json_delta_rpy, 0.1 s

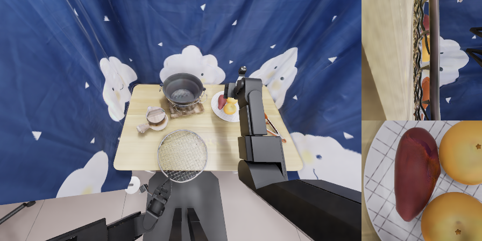R 618 -253 172, 49 -8 -87, -15 -99 1, 72. L 236 75 28, 89 -45 0, 0 0 100, 7. Base. Camera 219 23 638, 48 -1 -88, -2 -100 0

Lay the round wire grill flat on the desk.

{"right": {"position": {"x": 1.4, "y": 0.2, "z": -1.1}, "rotation": {"roll": 0.1, "pitch": 0.6, "yaw": -0.1}}, "left": {"position": {"x": -0.1, "y": 0.0, "z": -3.2}, "grip": 0.02}}
